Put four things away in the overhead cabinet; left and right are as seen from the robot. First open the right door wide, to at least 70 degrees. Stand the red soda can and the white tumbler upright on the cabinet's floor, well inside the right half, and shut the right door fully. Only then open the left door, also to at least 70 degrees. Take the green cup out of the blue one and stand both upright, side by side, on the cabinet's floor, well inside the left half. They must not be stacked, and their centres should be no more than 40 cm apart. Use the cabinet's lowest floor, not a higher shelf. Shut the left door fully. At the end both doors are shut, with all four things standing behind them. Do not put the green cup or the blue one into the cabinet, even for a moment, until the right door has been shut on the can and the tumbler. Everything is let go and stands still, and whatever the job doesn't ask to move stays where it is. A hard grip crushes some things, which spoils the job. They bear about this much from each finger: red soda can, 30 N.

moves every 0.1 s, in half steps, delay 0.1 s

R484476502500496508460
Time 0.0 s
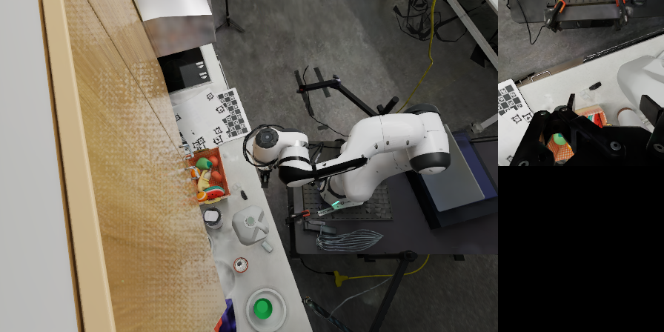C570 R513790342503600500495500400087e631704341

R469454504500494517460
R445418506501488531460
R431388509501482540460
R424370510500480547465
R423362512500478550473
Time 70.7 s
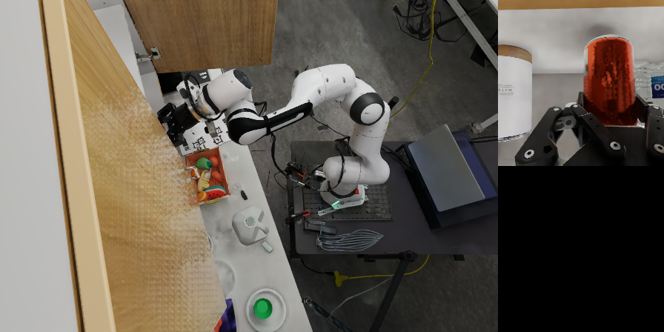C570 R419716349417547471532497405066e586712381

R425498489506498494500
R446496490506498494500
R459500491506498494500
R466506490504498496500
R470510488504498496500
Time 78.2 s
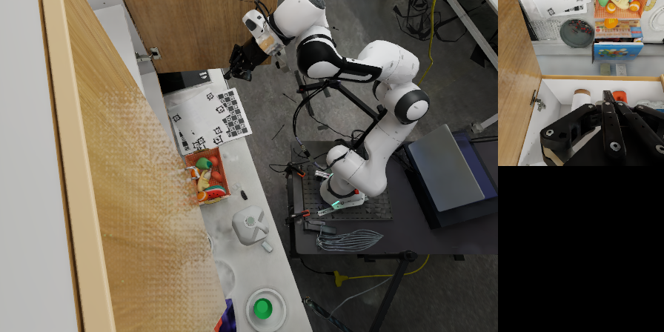C570 R480700395434574489523505403000e625715386

R598472533501488499500
R583472523500488500500
R584472525501488501500
R587472527501488501500
R596472533501490501500
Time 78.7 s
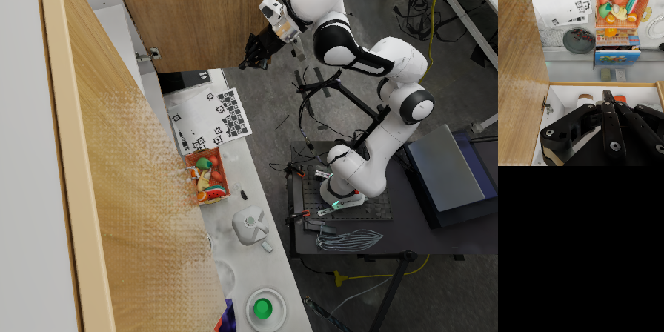C570 R492697402435575488523504403000e630718387

R581474525501490501500
R584474528501490501500
R586476532501488501500
R593474539501490501500
R579476528501490501500
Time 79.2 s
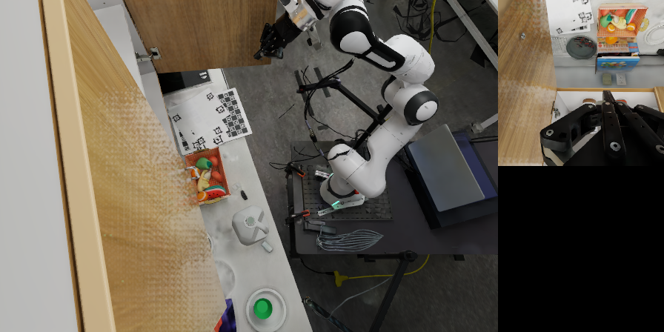C570 R505695411436576488522503403000e635720387

R581476530502490504500
R582476533502490504500
R589474543503490503500
R576478533503490503500
R573478539503492506500
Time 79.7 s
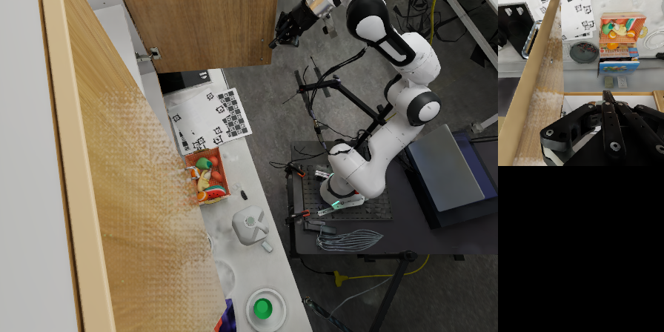C570 R517693419437576488521502402000e638722387

R573480548503492506500
R577480559504494504500
R565484548504492504500e513506495
R561484552504494507500
R557484559506496508500
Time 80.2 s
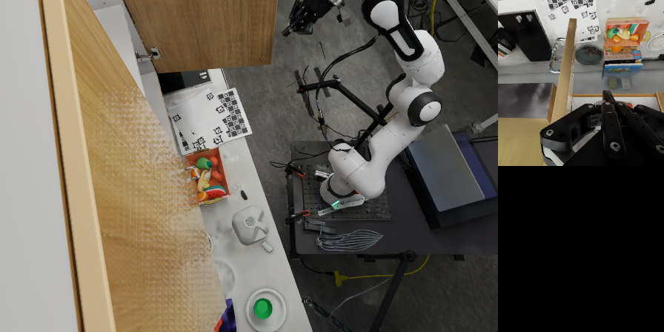C570 R527691430435576489519503402000e640723388

R561482569506496508500
R551484554504494507500
R540488560506494508500
R529490569507496510500
R522490573506496511500
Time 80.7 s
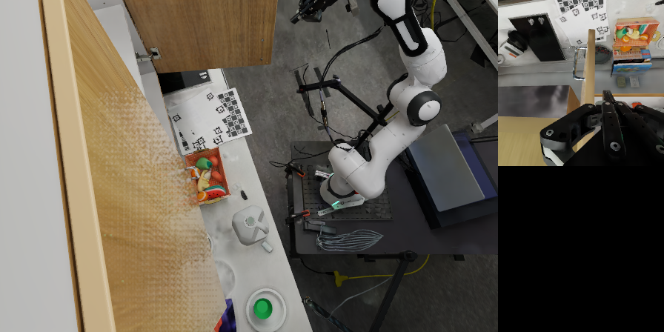C570 R534690443433574493515504401000e640724388

R501492578506494514500
R479494580506494517500
R469494573506492517500
R452500565506488517500
R441504557505486518500
